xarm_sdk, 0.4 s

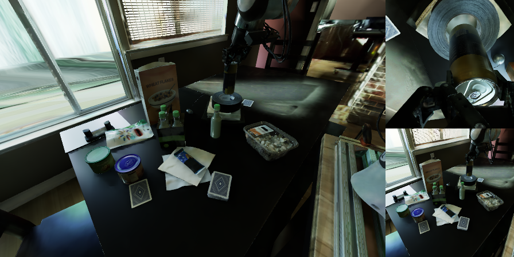R 551 -250 270, 28 -12 -95, 37 93 0, 53. Camera 249 431 463, 51 -63 -59, -80 -60 -4
arm.set_servo_cartesian([551.3, -249.7, 269.9, -179.7, 17.9, 158.6])
arm.set_gripper_position(510)

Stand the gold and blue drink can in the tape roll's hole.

arm.set_servo_cartesian([554.9, -248.8, 245.8, -179.7, 18.0, 158.6])
arm.set_gripper_position(334)
